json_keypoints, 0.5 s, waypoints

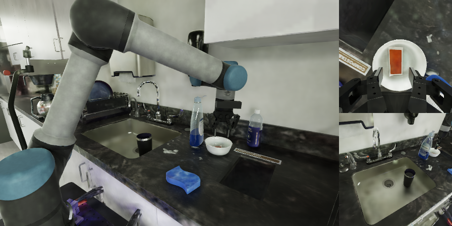R 625 -232 96, -2 3 -100, -54 84 3, 46. Camera -52 -486 382, 75 60 -27, 62 -78 -2
{"arm": {"points": [627.6, -235.1, 215.5, 643.0, -259.8, 94.5, 607.0, -204.4, 96.7]}}

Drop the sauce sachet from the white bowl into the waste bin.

{"arm": {"points": [625.8, -230.9, 144.0, 641.3, -255.9, 23.1, 605.1, -200.5, 25.1]}}
